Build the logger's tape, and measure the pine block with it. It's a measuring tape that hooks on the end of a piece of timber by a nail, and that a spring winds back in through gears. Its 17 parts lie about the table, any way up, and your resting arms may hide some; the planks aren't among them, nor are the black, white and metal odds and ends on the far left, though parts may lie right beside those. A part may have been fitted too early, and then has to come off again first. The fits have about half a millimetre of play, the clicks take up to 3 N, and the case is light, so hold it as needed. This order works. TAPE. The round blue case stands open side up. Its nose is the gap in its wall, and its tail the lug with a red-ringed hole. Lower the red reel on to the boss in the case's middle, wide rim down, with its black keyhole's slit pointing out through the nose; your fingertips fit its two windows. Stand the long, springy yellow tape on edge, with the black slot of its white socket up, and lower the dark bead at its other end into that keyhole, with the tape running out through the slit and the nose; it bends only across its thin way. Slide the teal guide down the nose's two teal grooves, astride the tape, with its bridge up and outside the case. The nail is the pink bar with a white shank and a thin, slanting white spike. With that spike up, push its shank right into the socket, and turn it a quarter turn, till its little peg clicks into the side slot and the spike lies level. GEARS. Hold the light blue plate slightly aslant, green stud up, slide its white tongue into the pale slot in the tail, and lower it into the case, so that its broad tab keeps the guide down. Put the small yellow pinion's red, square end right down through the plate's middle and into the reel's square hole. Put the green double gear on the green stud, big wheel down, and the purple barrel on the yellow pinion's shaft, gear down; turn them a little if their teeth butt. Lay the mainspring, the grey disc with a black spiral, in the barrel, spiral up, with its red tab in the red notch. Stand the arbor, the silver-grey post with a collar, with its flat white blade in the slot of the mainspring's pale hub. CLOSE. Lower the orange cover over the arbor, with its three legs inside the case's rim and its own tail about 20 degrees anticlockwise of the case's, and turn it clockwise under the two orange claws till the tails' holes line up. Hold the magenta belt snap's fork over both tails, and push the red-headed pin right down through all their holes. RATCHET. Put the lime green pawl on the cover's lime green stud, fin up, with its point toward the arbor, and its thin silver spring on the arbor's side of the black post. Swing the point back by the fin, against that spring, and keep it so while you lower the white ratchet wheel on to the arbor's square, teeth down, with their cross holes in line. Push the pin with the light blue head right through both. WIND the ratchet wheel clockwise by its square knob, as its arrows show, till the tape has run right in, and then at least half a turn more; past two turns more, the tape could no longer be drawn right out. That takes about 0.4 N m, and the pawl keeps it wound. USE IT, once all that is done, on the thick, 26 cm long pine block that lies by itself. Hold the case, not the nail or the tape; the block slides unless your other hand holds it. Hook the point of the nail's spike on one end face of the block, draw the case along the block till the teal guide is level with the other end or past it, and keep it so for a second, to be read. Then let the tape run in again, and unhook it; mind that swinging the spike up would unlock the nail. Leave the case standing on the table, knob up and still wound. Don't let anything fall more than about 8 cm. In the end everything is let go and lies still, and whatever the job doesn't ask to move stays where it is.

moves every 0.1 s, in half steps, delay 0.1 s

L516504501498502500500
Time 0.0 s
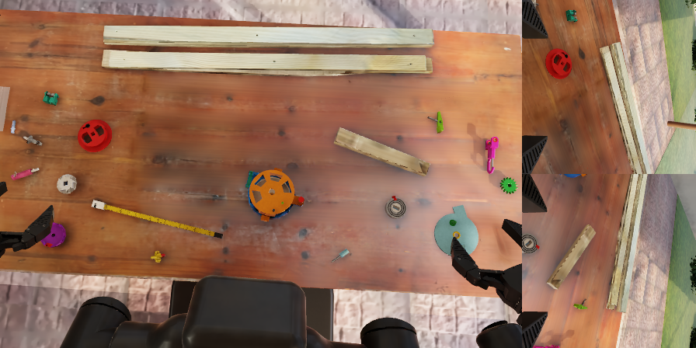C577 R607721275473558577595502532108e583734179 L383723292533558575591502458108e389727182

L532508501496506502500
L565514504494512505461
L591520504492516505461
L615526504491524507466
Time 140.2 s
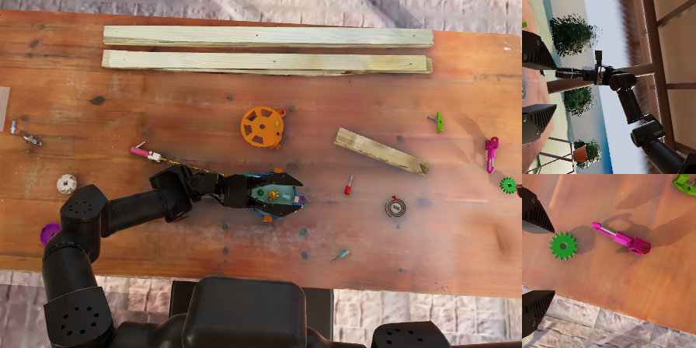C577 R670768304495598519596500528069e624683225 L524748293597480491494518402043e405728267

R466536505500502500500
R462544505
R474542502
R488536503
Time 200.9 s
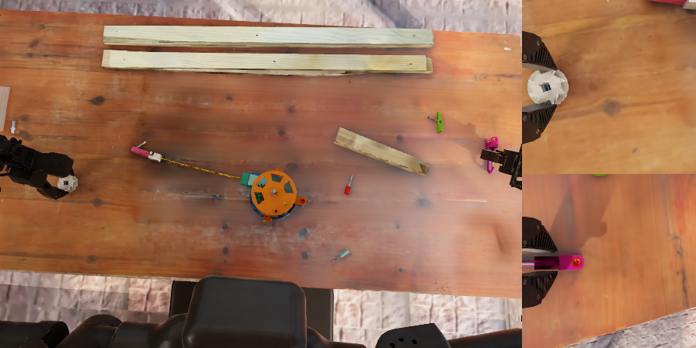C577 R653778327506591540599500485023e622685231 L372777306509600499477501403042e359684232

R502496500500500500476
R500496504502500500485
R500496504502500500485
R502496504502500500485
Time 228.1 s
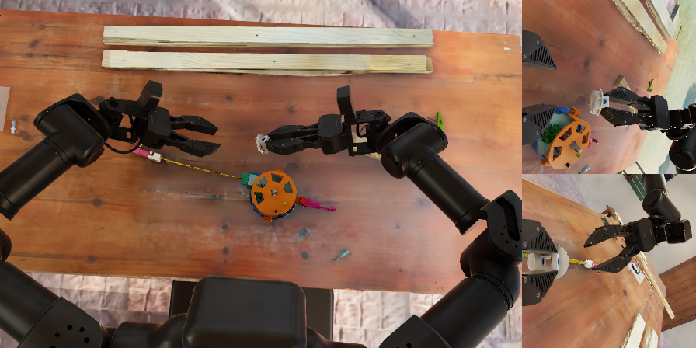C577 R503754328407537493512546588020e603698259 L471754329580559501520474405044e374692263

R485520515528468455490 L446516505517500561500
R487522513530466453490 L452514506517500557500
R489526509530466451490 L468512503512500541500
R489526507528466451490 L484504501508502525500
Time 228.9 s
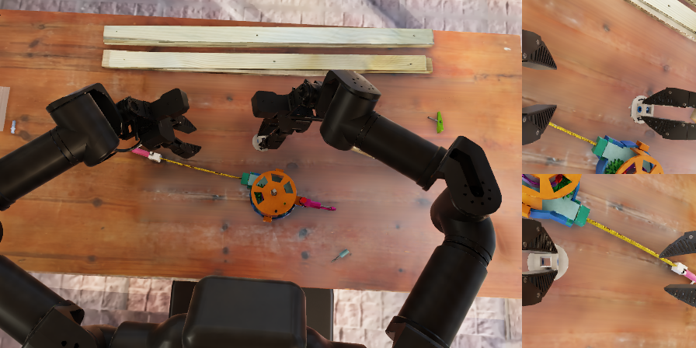C577 R501765333462592489483505598020e584684278 L457760330541590512527501404044e375682267

R490546497514480477490
R493548493501494492490
R504542500
R500532496
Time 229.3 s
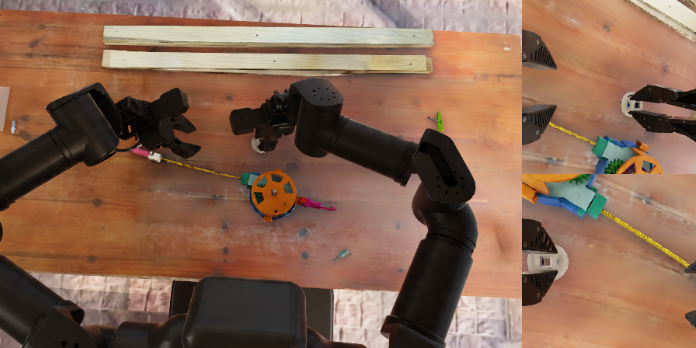C577 R499773334477597493473500596020e576685281 L457759330541591512528501404044e375682267

R500516498
R500508498
R500504500
hold
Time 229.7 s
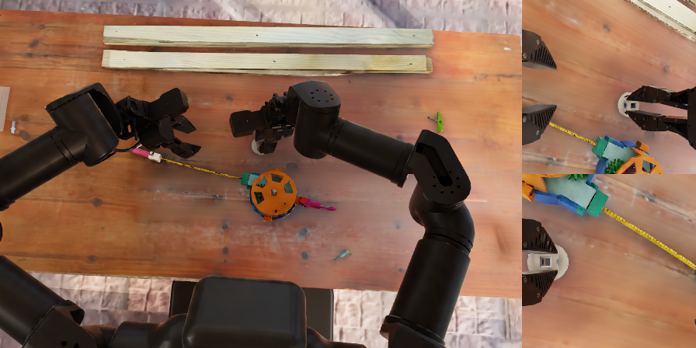C577 R499776334478597493473501596020e575686281 L457759330541591512528501404044e375682267

hold
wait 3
R500500500500498500514
R500500500500498500514
R500500500500500500512
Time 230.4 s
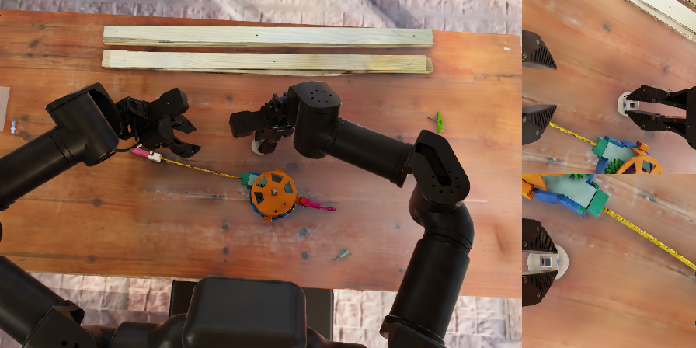C577 R499776334478597493472500596024e575686281 L457759330541591512528501404044e375682267

R500500498500500500505
hold
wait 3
R502482500 L518506500502500500495
R502464502 L534510501502500498495
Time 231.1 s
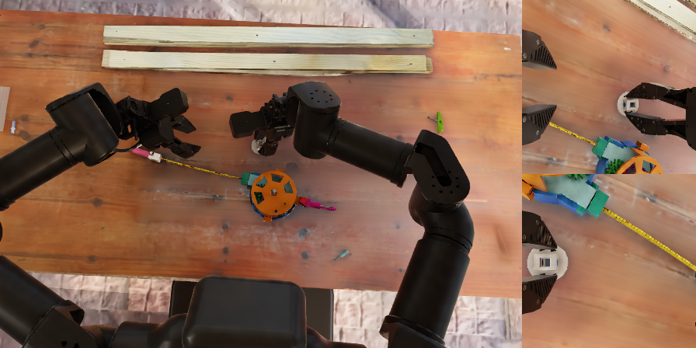C577 R499776333478597493472501596032e576686281 L458760331541591513528501404044e376682267

R539454505501518508495 L558514497
R575456506501534514495 L566516502500502496500
R615474510500548518500 L572516502501502494500
R625488503500554522500e617536411 L570518502
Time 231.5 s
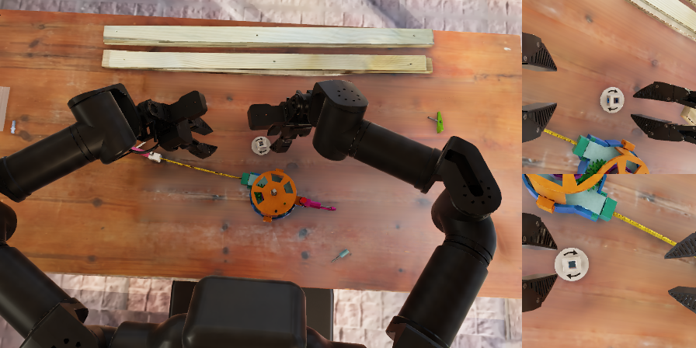C577 R510768334470595498488499599029e588684275 L469762331542590513528501404040e381685273

R637498502502558524500e613542394 L572518500499500494500
R630500499504558526500 L570518502499500494500
R637500500506558522500 L568518502502500496500
R637498500508556521500 L574516502501502494500
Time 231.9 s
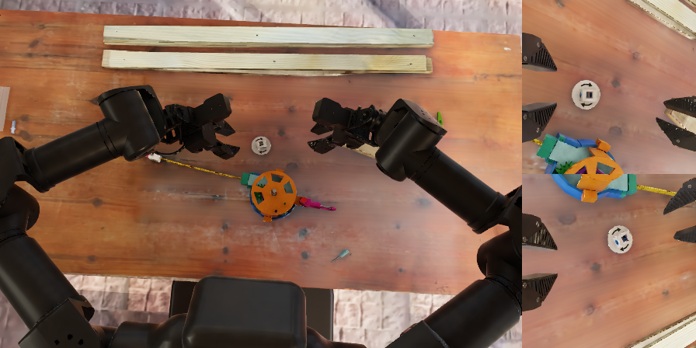C577 R537767335457589516530498595028e609689255 L483766331545588514528501404040e388688278

R635498500510556521500 L558514501
R639502500512558519500e547488390 L542512500
R638504498513556515500e537478398 L524506502
R638506494513556515500 L510502499
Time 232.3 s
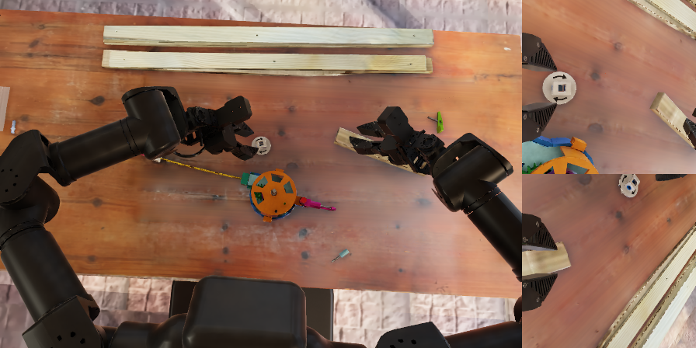C577 R565766337456579543567498574028e621687233 L494769332547587514527501404040e395691282

R638506496515556515500
R644510495517558513500
R644520491515558509500
R640522490517556509500
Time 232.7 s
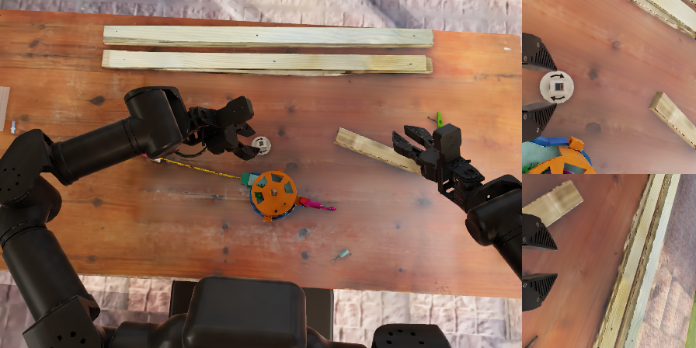C577 R593765338471567569592498540028e625679219 L494769332547587514527501404040e396692283

R624522493517550507500
R614528490514546503500
R572524494510530501500
R538528493504516502500
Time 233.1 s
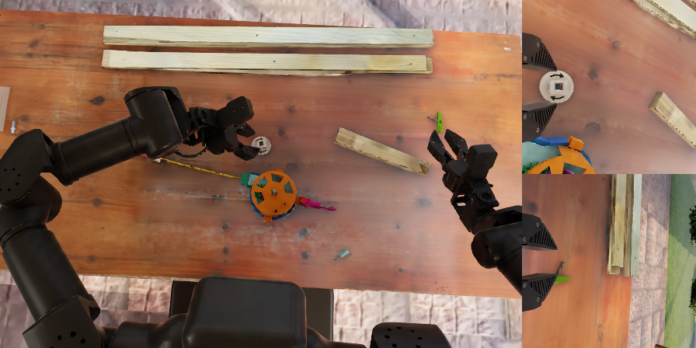C577 R617768337496556583600499506028e625679216 L494769332548587514527501404040e396692283

R516516499502506502500
R506508497
hold
hold
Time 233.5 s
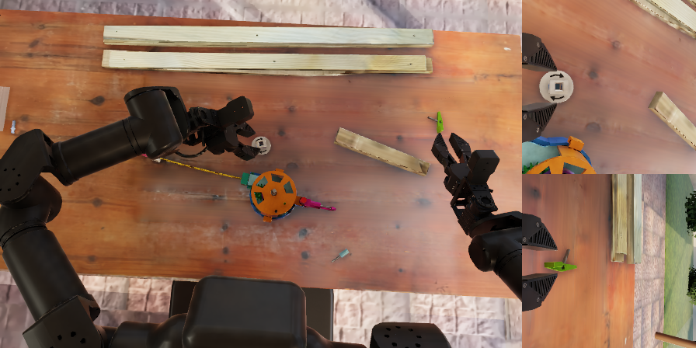C577 R620771337499555584600500501028e625681216 L494769332548587514527501404040e396692283

hold
R503508510 L504508502
R506514518 L508518505500498500500
R503518530500498500500 L515530507
R503518540 L517538507
R501514536 L514532503
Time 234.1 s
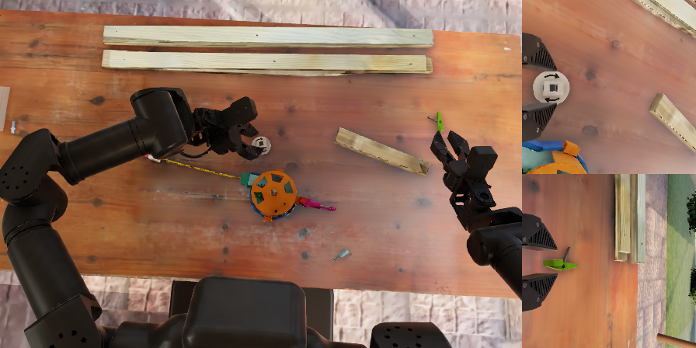C577 R621775340498555583600500502028e624685219 L497773333548587515528501404040e398694283

R500510526 L508524503
R500504518 L504516504
R499500512 L502510500
R499498508500498500471 L502506500500498500460
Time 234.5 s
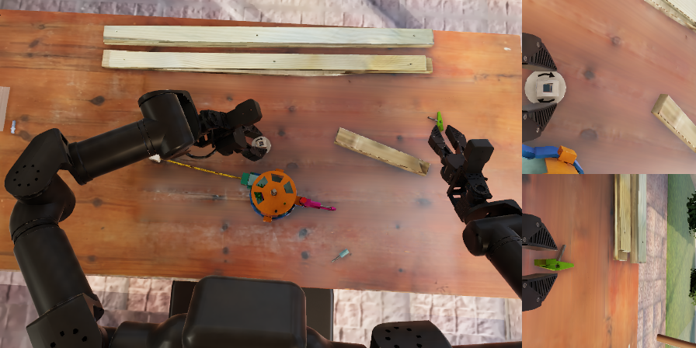C577 R621777344498555583600500502028e623689222 L499777333548587515528501404040e400696284

R500496504500498500471 L500502500502498500460
R502496504500500498481 L500500500500500500471
R500496504500500498493 L500500500500502500480
R500496504502500500493 L498500500500500500480
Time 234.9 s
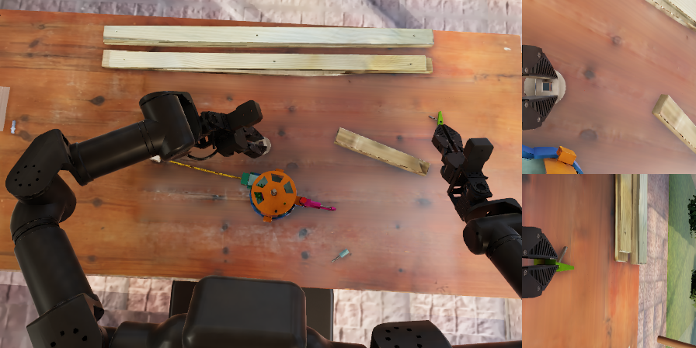C577 R621777345498556583600500503007e623689222 L499777333548587515529501404021e400696284

R500496502502500500493 L498500500500500500480
hold
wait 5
R498482500 L500482502
R498464500 L500464500
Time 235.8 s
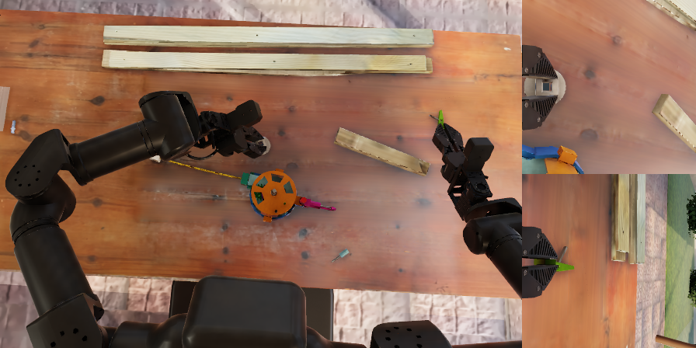C577 R621777345498555583600500503007e623688222 L499777333547587515529501404021e400696284

R469448485500490500493 L504438500
R435446466500482500493 L502426500
R405458446500474502493 L495430488502496498490
R388470436500470502493 L485440471502494498490
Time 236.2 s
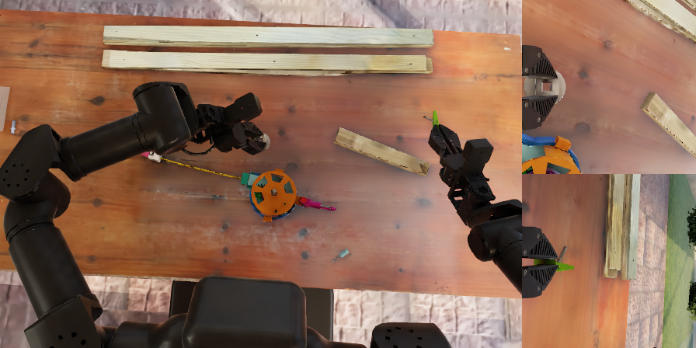C577 R612767340491555583599500512007e625681217 L498766332547587515529500404021e398691284

R383480428498468500493 L478452454502492500490
R383478430498468500493 L475458448502490500490
R386474432500470500493 L475462442500492500490
R386474432500470502493 L475466442500492500490
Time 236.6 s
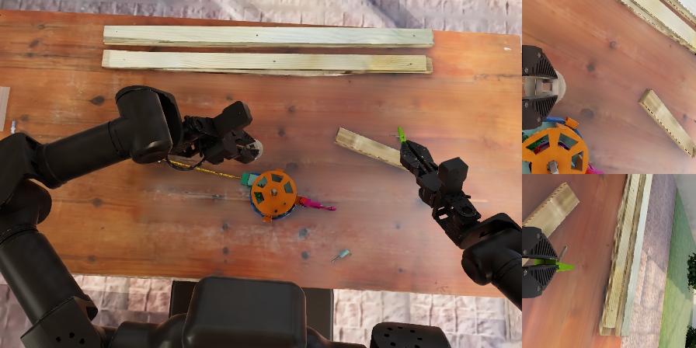C577 R588761327472555579594499534007e625672211 L493756323546587519536501407021e391689280

R383476430498468502493 L480472454500492498490
R385476430498468500493e498464498 L483480463
R385476430498470500493e496468502 L492490481
R383476430498470500493 L499494494
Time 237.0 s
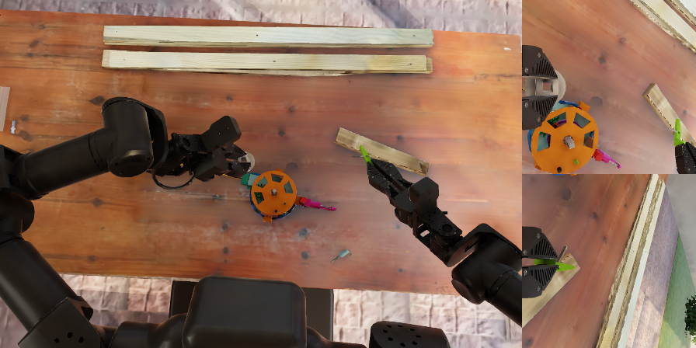C577 R564756313455555570584499554007e625666209 L489751315546587521540500409021e385687276

R385478430500468500493
R384474432500468502493
R384482432498468502493
R382484432500468502493
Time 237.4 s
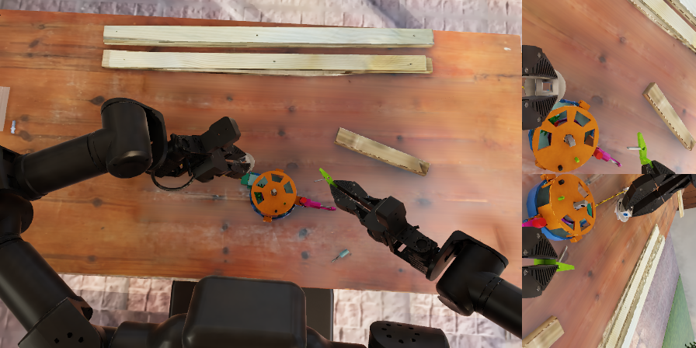C577 R540752299440556558569500572007e625665209 L489751314546587521540500409020e384687276

R390492437500472502493
R401496444500474502493
R443514469500484502493
R481528492
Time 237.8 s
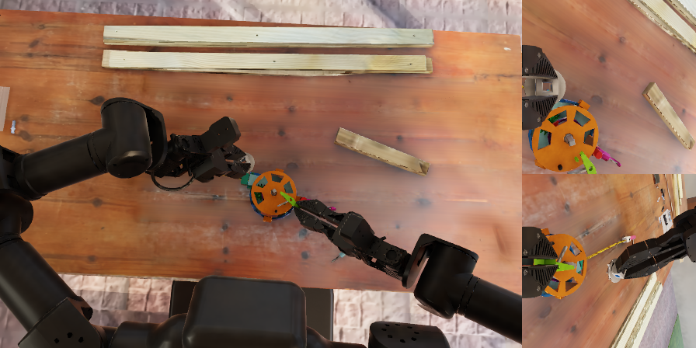C577 R520751287430556545554500584007e625671212 L489751314546586521540500409020e384687276

R500526498
R500508498
hold
hold
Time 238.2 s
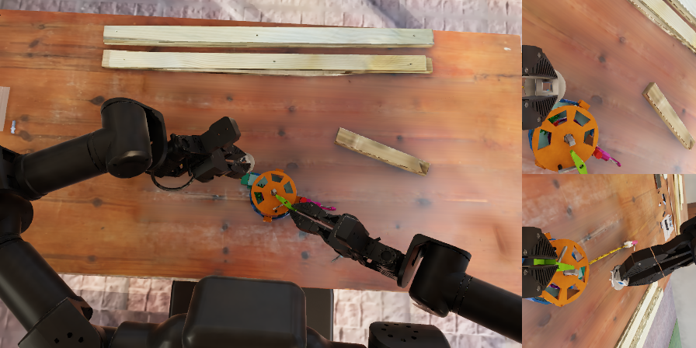C577 R519755287430555544553500585007e625675214 L489751314546586521540500409020e384687276

R498504500
R496508500500502500493
R496512500
R498512500
R500508500
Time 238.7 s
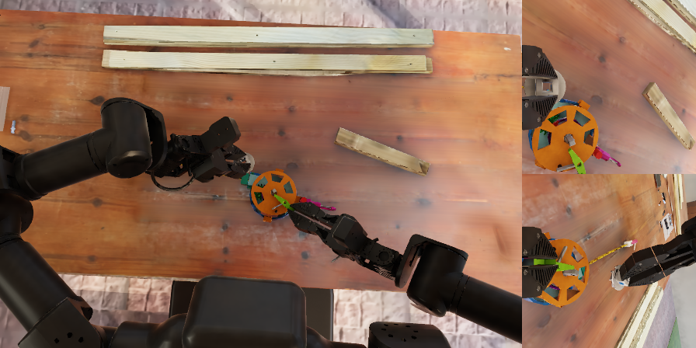C577 R518756287430555545554500584007e625676214 L489751314546586521540500409020e384687276

R500506500
R500504498
hold
hold
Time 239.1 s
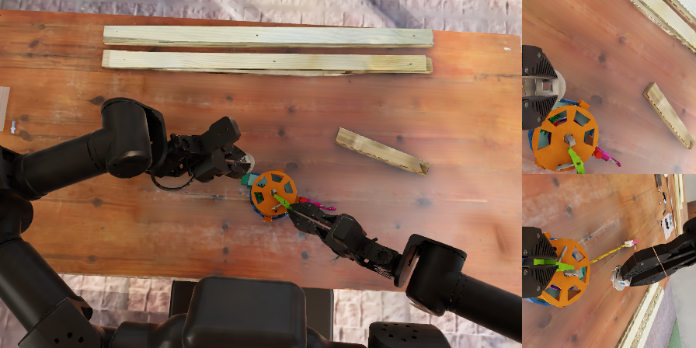C577 R518756287430555545554500584007e625677214 L489751314546586521540500409020e384687276

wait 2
R502504500
R504506502
R502506502
R498506500
R498506498
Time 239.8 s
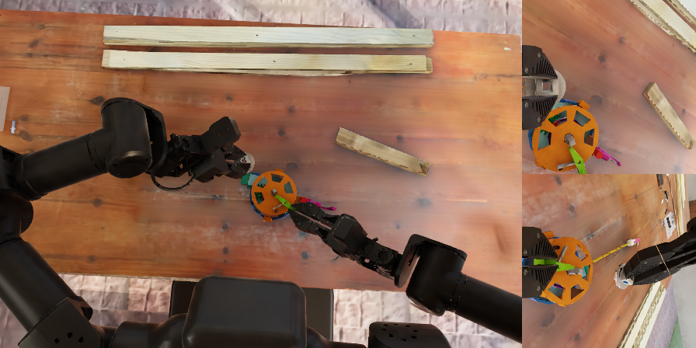C577 R519758287430556545554500584007e625678215 L489751314546586521540500409020e384687276

R500506500
hold
hold
hold
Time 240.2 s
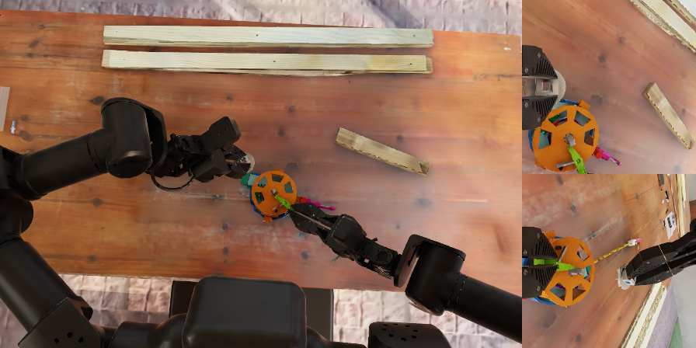C577 R519759287430556545554500584007e625678215 L489751314546586521540500409020e384687276

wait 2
R498502500
R498506498
R500506498
R500506500
R500504500
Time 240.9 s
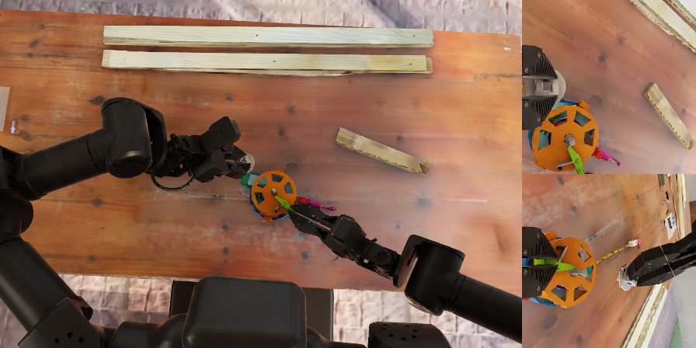C577 R518760287430555545554500584007e625679215 L489751314546586521540500409021e384687276

hold
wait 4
R500500502500492500493 L511500491500496500490
R502500502500484500493 L522496480500492500490
R505500506500476500493 L533496469500492500490
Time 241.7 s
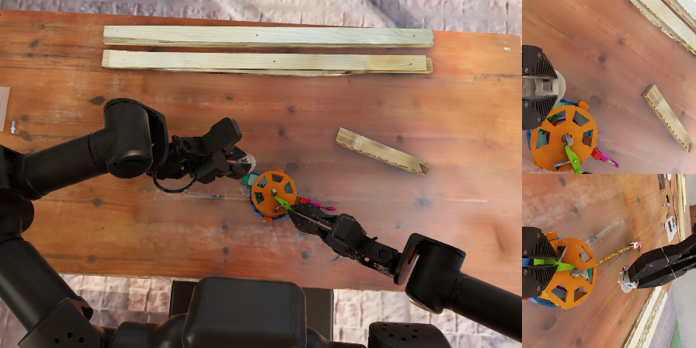C577 R518760287428555542550500586007e625679215 L490750313545586522543501410021e385687276

R505500506500472500493 L537498465500490500490
R505500508500472498493 L539498462500490500490
R505500506500472498493 L539498462500492500490
R503500508500472500493 L539496462500492500490
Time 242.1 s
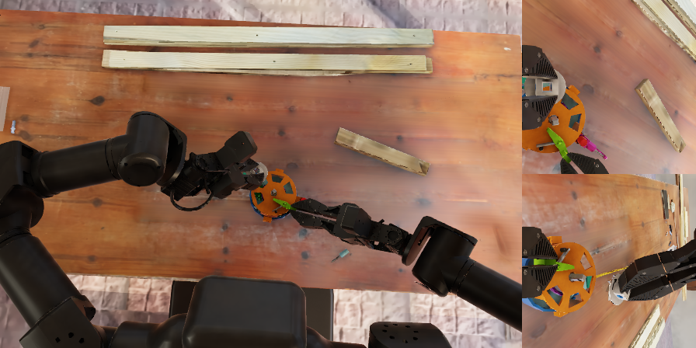C577 R519760288421556526532500595007e625681217 L498749307543586526550501413021e389688279

R503500508500472500493 L539496464500490500490
R503500508502470500493 L537502465498490500490
R503500508502470500493 L535508465498492500490
R503500508500472500493 L522518476
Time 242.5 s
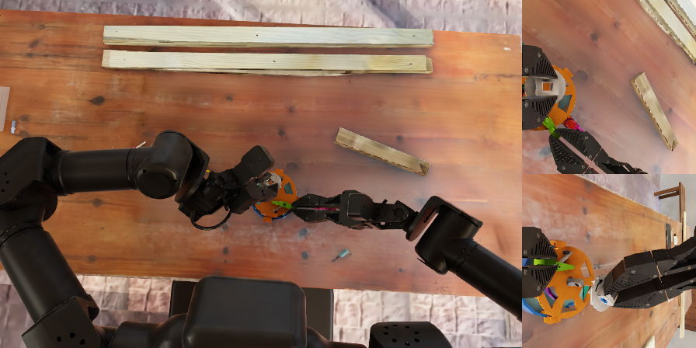C577 R520760289417555509510500599007e624686221 L506748300541586530557502418021e394690282

R501500508500472500493 L509528485
R501500508500476500493 L500520498
R501500508500480500493 L500510496
R502500504500488498493
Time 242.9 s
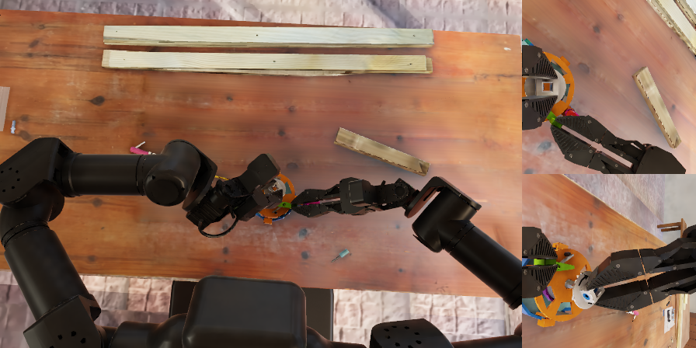C577 R520760290417555493491500600007e621693226 L508751298541586530557501418021e396692283

hold
hold
hold
hold
